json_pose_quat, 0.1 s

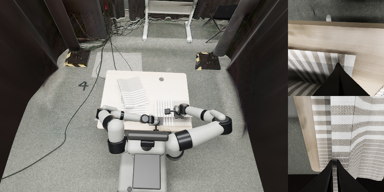R 296 -248 104, 1 -3 -100, 100 2 1, 8. L 268 -106 18, 24 -25 -94, 6 97 -24, 0. Camera -177 27 1299, 47 0 -88, 3 -100 2
{"right": {"position": [0.296, -0.248, 0.104], "rotation": [0.013, 0.701, 0.713, -0.007], "gripper": 0.008}, "left": {"position": [0.268, -0.106, 0.018], "rotation": [0.124, 0.014, 0.984, -0.124], "gripper": 0.000}}

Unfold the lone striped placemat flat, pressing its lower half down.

{"right": {"position": [0.302, -0.243, 0.115], "rotation": [0.007, 0.699, 0.715, 0.002], "gripper": 0.000}, "left": {"position": [0.276, -0.108, 0.017], "rotation": [0.122, 0.015, 0.984, -0.126]}}
